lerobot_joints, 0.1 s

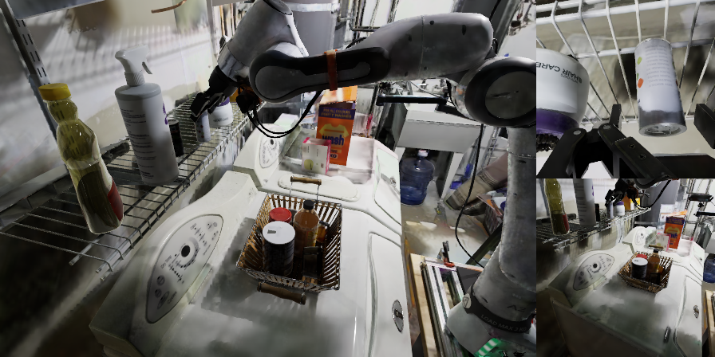R joints -31 20 29 -81 -16 139 9, 803 -112 387, 64 -9 -76, 13 99 0, 66. Camera 412 538 650, 24 -80 -54, -96 -29 0
{"j1.pos": -31.4, "j2.pos": 20.4, "j3.pos": 28.6, "j4.pos": -81.0, "j5.pos": -16.1, "j6.pos": 139.1, "j7.pos": 8.7, "grip.pos": 78}

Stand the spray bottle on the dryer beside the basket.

{"j1.pos": -33.5, "j2.pos": 13.3, "j3.pos": 29.6, "j4.pos": -84.9, "j5.pos": -11.7, "j6.pos": 136.6, "j7.pos": 7.1, "grip.pos": 79}
